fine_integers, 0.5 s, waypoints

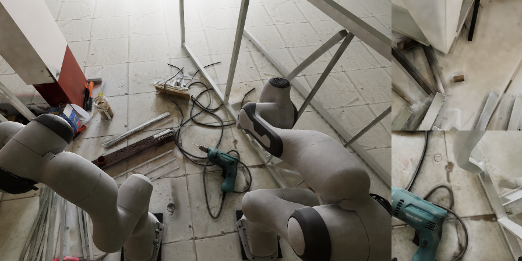R 323 -253 313, -3 2 -100, 0 -100 -2, 78. L 275 726 90, 4 2 -100, 60 -80 1, 19. Camera -186 38 1127, 54 -3 -84, -4 -100 1
32266,-25253,31304,-31230,17,509,7800,27472,72552,9006,-29736,-9982,-697,1927

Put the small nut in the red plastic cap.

32269,-25254,31305,-31230,17,508,7800,28705,74092,6252,-30826,-2045,-7424,2612
